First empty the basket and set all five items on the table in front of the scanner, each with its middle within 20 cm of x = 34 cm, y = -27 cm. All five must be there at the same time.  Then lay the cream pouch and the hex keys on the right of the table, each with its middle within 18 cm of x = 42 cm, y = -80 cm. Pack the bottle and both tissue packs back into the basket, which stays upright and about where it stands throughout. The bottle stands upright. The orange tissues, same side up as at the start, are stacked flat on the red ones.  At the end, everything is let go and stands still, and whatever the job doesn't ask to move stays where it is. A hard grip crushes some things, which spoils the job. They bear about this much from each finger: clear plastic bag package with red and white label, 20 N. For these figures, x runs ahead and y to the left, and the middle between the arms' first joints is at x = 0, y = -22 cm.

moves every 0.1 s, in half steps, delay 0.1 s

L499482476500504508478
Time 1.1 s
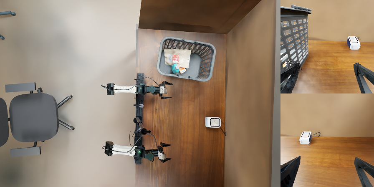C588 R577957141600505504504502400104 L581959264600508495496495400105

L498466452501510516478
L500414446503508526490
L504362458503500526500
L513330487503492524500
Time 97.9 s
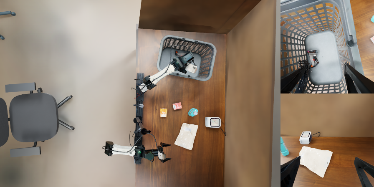C588 R577957141600505504504502400104 L605929312550586495467514407066

L517556571494478504500
L511574566492478508500
L507588564492478510500
L505592562493478512500
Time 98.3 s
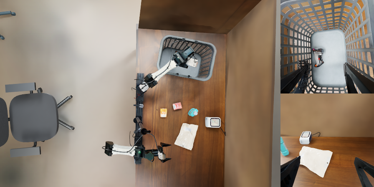C588 R577957141600505504504502400104 L607935321551586499474514404066

L501594558493480512500
L499596558493480512500
L497596556493480512500
L496598552494480510500
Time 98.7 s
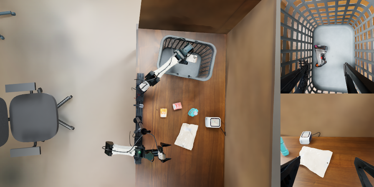C588 R577957141600505504504502400104 L608948330548588502482511402066

L496600550494480510500
L494602546494482510500
L492598542494484510500
L489590533494486510500
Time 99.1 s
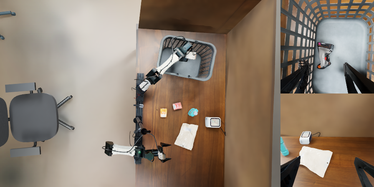C588 R577957141600505504504502400104 L609959336546589504488511401066

L491578526494488508500
L493568522494490506500
L491560520494490506500
L491554518494492506500
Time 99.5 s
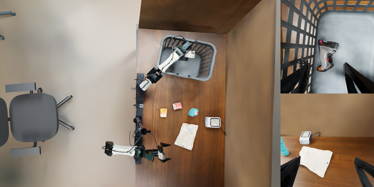C588 R577957141600505504504502400104 L609969340544590505491510401066

L491546514496492504500
L493544512496492504500
L490544508496494504500
L492544508496494504500
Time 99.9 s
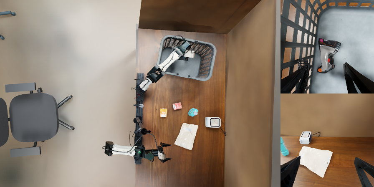C588 R577957141600505504504502400104 L609972341545589506492511401066

L490546506494494506500
L490544506494494506500
L492538506496494504500
L492534506496494504500
